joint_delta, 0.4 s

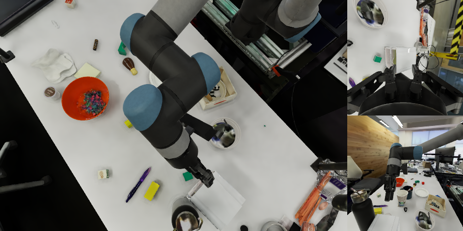R joints -174 -67 91 -111 -51 176, 585 347 224, -10 62 -78, -13 77 62, 44. Camera 646 306 806, -18 -22 -96, -79 61 0

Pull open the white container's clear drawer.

R502510505474515522501
